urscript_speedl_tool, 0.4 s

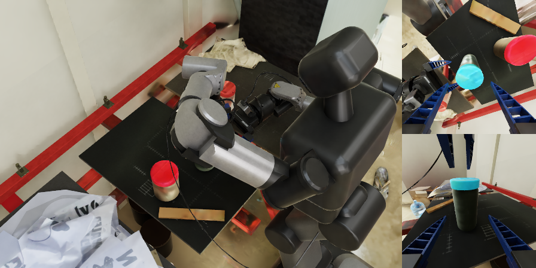R 69 1204 889, -79 11 -60, -60 1 80, 102. L 12 1083 838, 0 100 0, -94 0 -35, 101. Camera 1295, 0 80 60, 100 0 0

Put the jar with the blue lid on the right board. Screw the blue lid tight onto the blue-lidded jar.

speedl(in_tool([0.001, -0.004, 0.024, 0.07, 0.01, -0.03]), a=5) # right
rq_move(0) # right
speedl(in_tool([0.000, 0.000, 0.000, 0.00, 0.00, 0.00]), a=5) # left
rq_move(1) # left
